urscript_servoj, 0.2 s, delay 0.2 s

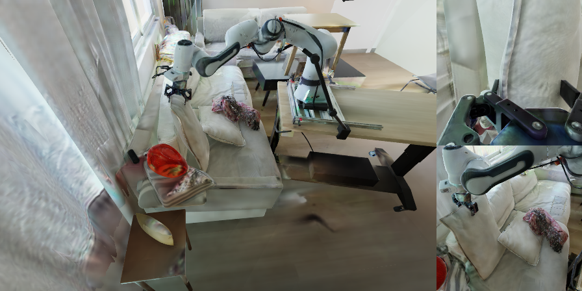R joints 2 75 50 -48 -57 120 -63, 790 331 457, 27 5 -96, -94 -22 -27, 87. Camera 385 1268 1098, 12 -70 -71, -99 -17 0
servoj([0.0344, 1.3019, 0.8672, -0.8297, -1.0007, 2.0883, -1.1018])
rq_move(2)

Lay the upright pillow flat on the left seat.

servoj([-0.0844, 1.2039, 0.8853, -1.0858, -0.9868, 2.1066, -1.0166])
